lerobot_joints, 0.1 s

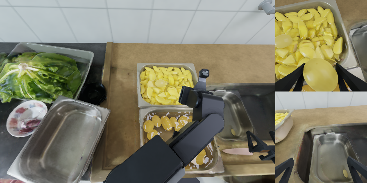R joints 1 5 -2 -113 -6 -1 44, 443 -238 139, 93 -2 -37, -3 -100 -2, 99. L joints 64 -16 -71 76 60 40 -61, 610 45 177, 55 -15 -82, -26 -97 0, 56. Camera 404 293 646, 43 -5 -90, -4 -100 4
{"right_j1.pos": 1.1, "right_j2.pos": 4.6, "right_j3.pos": -2.4, "right_j4.pos": -113.1, "right_j5.pos": -5.7, "right_j6.pos": -0.7, "right_j7.pos": 43.6, "right_grip.pos": 99, "left_j1.pos": 64.2, "left_j2.pos": -16.4, "left_j3.pos": -71.1, "left_j4.pos": 76.3, "left_j5.pos": 60.2, "left_j6.pos": 40.1, "left_j7.pos": -60.7, "left_grip.pos": 56}

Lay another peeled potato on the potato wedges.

{"right_j1.pos": 1.4, "right_j2.pos": 4.4, "right_j3.pos": -2.3, "right_j4.pos": -113.0, "right_j5.pos": -5.5, "right_j6.pos": -0.8, "right_j7.pos": 43.2, "right_grip.pos": 99, "left_j1.pos": 66.1, "left_j2.pos": -12.0, "left_j3.pos": -70.2, "left_j4.pos": 64.6, "left_j5.pos": 61.4, "left_j6.pos": 34.8, "left_j7.pos": -57.5, "left_grip.pos": 51}
